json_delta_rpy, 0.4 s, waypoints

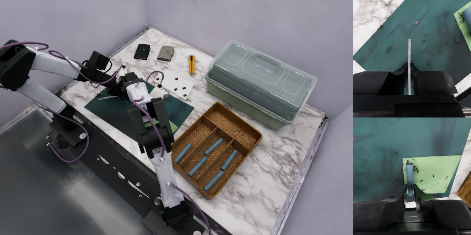R 241 56 31, 33 -5 -94, -9 -100 2, 17. L 277 253 28, 54 -44 -72, -63 -78 1, 6. Camera -58 -349 831, 41 32 -85, 62 -79 0

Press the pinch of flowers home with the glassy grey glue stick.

{"right": {"position": {"x": -0.7, "y": -0.4, "z": 6.3}, "rotation": {"roll": 0.0, "pitch": 0.1, "yaw": 0.4}, "grip": 0.37}, "left": {"position": {"x": 0.9, "y": 0.1, "z": 7.2}, "rotation": {"roll": 0.0, "pitch": -0.2, "yaw": 0.0}, "grip": 0.32}}
